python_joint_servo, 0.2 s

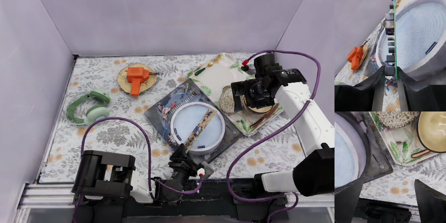R joints 6 80 74 -59 -2 -2, 290 -266 179, 40 7 -91, 16 -99 -1, 84. L joints -95 106 30 78 -71 43, 144 -24 128, 92 -39 0, -29 -69 -66, 17. Camera -127 25 847, 51 2 -86, 0 -100 -2
right.servo_j([0.112, 1.397, 1.290, -1.038, -0.039, -0.032])
right.gripper.move(0.084)
left.servo_j([-1.652, 1.844, 0.517, 1.353, -1.237, 0.742])
left.gripper.move(0.017)

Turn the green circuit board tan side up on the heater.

left.servo_j([-1.669, 1.990, 0.508, 1.493, -1.258, 1.433])
left.gripper.move(0.000)
